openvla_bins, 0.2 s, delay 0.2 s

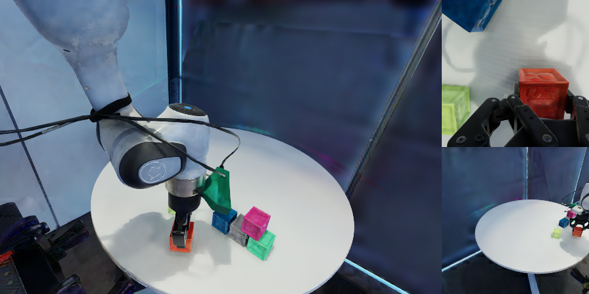R -98 231 526, -11 87 47, -2 47 -88, 54. Camera 509, 9 -88 -47

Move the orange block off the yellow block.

128 128 128 128 128 128 39
